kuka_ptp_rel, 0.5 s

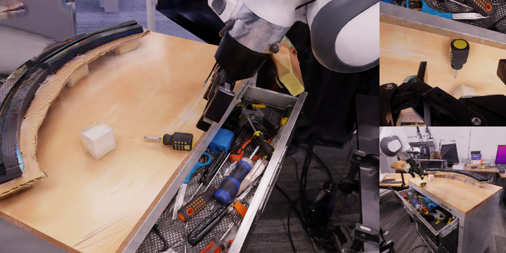R joints 7 0 6 -147 -2 170 3, 535 122 81, 40 8 -91, -19 98 1, 83. Camera 373 624 475, 28 -73 -63, -93 -35 0

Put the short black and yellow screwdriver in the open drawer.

PTP_REL {A1 0.07, A2 0.20, A3 -0.11, A4 -0.02, A5 -0.75, A6 0.58, A7 0.60}
